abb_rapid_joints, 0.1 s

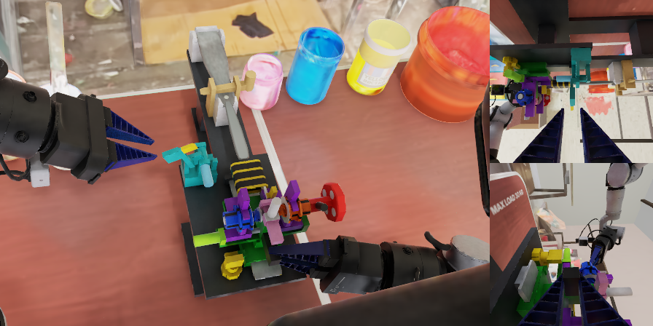R joints 6 -34 29 -98 -136 46 57, 257 -2 206, 30 96 0, 0 0 100, 20. L joints -45 46 -12 -64 104 91 -6, 429 146 269, -2 -80 -60, 100 -4 1, 24. Camera 38 198 856, 49 -26 -83, -28 -95 14
T_ROB_R: MoveAbsJ [5.9,-33.9,29.3,-98.2,-136.0,46.3,57.2], vmax, fine, tool0;
T_ROB_R: g_MoveTo 19.9;
T_ROB_L: MoveAbsJ [-45.2,46.0,-12.2,-64.4,103.7,91.1,-6.4], vmax, fine, tool0;
T_ROB_L: g_MoveTo 24.1;

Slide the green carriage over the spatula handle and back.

T_ROB_R: MoveAbsJ [4.7,-33.8,29.2,-97.3,-136.1,46.3,57.7], vmax, fine, tool0;
T_ROB_R: g_MoveTo 0.0;
T_ROB_L: g_MoveTo 23.6;
